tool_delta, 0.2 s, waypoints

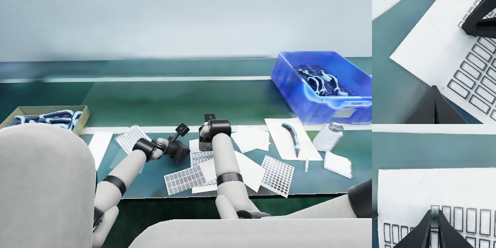R 94 610 498, -2 88 47, 100 0 5, 8. L 5 638 488, 69 65 33, 56 -18 -81, 0. Base. Camera 653, 0 70 72, 100 1 0

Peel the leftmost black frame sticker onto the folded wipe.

R502500499500500500495 L500499500501500500500 B500499500
